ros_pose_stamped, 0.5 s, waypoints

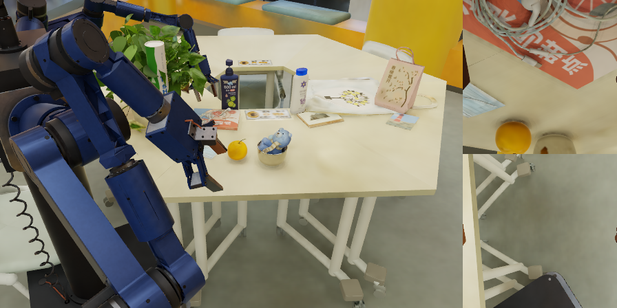R 238 -506 383, 56 -1 -83, -52 -78 -35, 75. L 592 300 100, 4 -47 -88, 100 9 0, 74. Camera -9 -998 802, 40 72 -57, 87 -49 0
right_pose: {position: {x: 0.2383, y: -0.5057, z: 0.3826}, orientation: {x: -0.900, y: 0.320, z: -0.279, w: 0.094}}
right_gripper: {position: 0.0754}
left_pose: {position: {x: 0.5919, y: 0.3002, z: 0.1001}, orientation: {x: 0.655, y: 0.716, z: -0.162, w: 0.179}}
left_gripper: {position: 0.0742}

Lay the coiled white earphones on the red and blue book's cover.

right_pose: {position: {x: 0.2384, y: -0.5056, z: 0.3828}, orientation: {x: -0.900, y: 0.320, z: -0.280, w: 0.095}}
left_pose: {position: {x: 0.5924, y: 0.3040, z: 0.1138}, orientation: {x: 0.655, y: 0.716, z: -0.161, w: 0.180}}
left_gripper: {position: 0.0754}
